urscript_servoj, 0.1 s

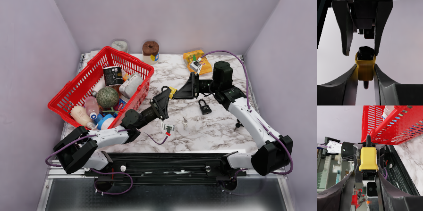R joints 20 77 67 -10 -62 48, 249 -34 325, 9 98 -16, 39 -18 -90, 38. L joints -50 78 29 70 13 100, 258 -4 318, 42 -85 33, 37 -17 -91, 25. Camera -151 56 973, 47 -2 -88, 0 -100 2
servoj([0.3570, 1.3446, 1.1750, -0.1708, -1.0885, 0.8440]) # right
rq_move(161) # right
servoj([-0.8718, 1.3603, 0.4979, 1.2137, 0.2199, 1.7477]) # left
rq_move(195) # left

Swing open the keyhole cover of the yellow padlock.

servoj([0.3553, 1.3452, 1.1763, -0.1831, -1.0889, 0.8345]) # right
servoj([-0.8637, 1.3625, 0.5019, 1.2269, 0.2412, 1.7410]) # left
rq_move(255) # left
